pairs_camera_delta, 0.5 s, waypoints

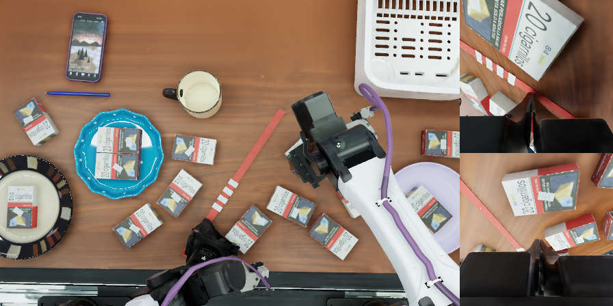R 137 29 765, 4 4 100, 57 82 -5, 0. L -47 156 820, 31 -37 88, -23 86 45, 0. Camera 844, -2 -8 -100

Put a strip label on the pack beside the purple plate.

R: position x=-112 y=+21 z=+1 rotation rx=+6.6 ry=+2.3 rz=-17.5 | L: position x=-2 y=+1 z=+2 rotation rx=-1.1 ry=-0.3 rz=-0.2
